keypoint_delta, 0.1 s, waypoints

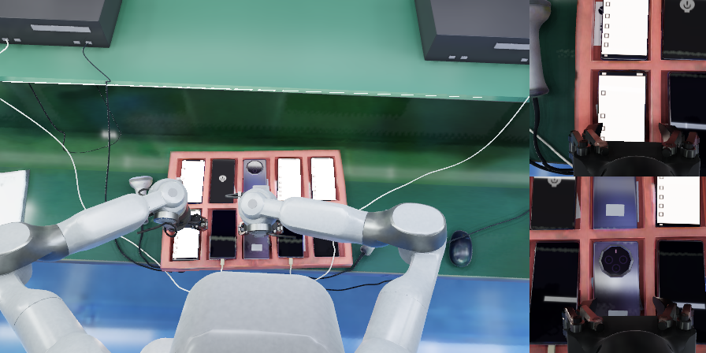R 4 1244 464, 0 99 17, 100 0 3, 81. L -208 1250 474, 2 99 13, 100 -3 3, 81. Camera 1314, 1 88 47, 100 -1 0

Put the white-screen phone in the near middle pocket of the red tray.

R493503500504501501495501501 L492500498495501503495498503
